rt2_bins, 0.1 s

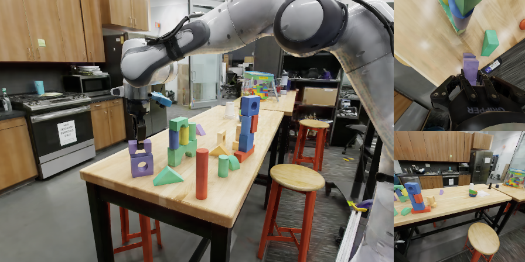R 708 137 117, 3 0 -100, -88 47 -2, 37. Camera 88 582 399, 60 -74 -30, -77 -63 1

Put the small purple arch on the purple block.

0 128 128 128 128 128 128 255
